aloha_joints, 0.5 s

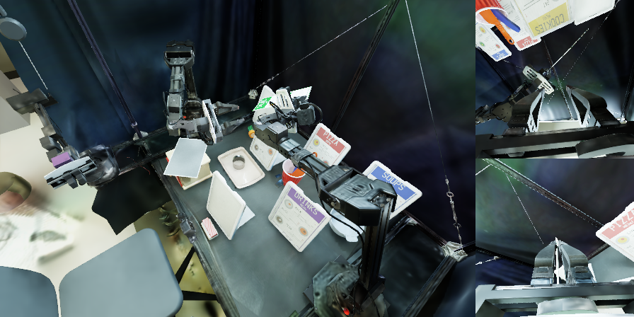R joints -3 23 -15 87 -83 -19, 234 31 366, 99 10 4, 9 -47 -88, 1. L joints -34 2 19 79 107 84, 19 123 339, 97 -24 -4, 24 92 31, 46. Camera -306 -332 772, 37 53 -77, 82 -58 0
[-0.585, 0.032, 0.336, 1.380, 1.864, 1.461, 0.74, -0.060, 0.394, -0.260, 1.514, -1.440, -0.334, 0.02]

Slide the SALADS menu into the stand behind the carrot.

[-0.390, 0.164, 0.241, 1.295, 1.975, 1.884, 0.75, -0.060, 0.394, -0.260, 1.514, -1.440, -0.334, 0.00]
